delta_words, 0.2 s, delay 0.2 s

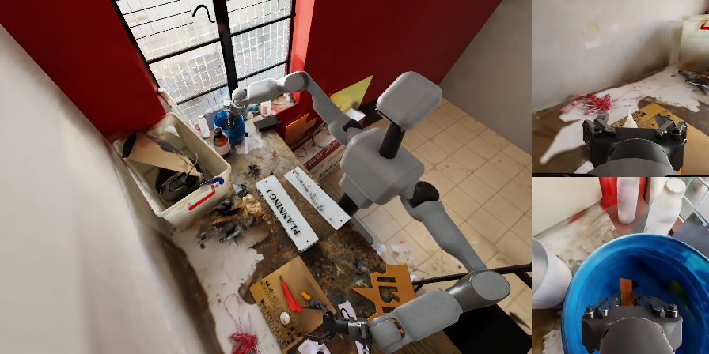R -268 1144 1047, -40 92 -5, -13 -1 99, 21. L 145 1044 -26, -90 42 11, 12 0 99, 88. Camera 1193, 0 86 52, 100 0 0

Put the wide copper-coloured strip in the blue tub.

R left 1 near 1 tipaway 0 open 14 L right 0 tipaway 0 open 1
